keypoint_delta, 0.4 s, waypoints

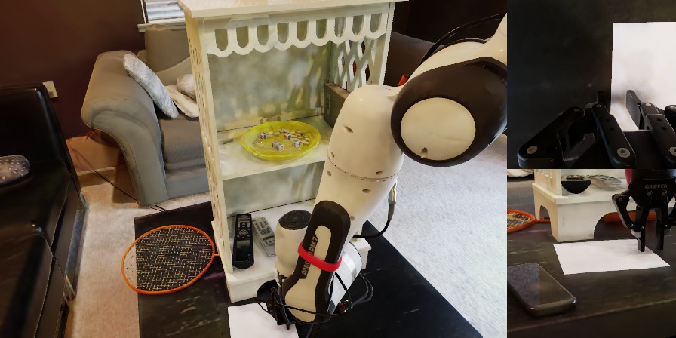R 72 781 558, 1 100 4, -99 2 -14, 29. Camera 798, -2 51 86, 100 4 0

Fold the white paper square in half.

R501503501498500504490498500
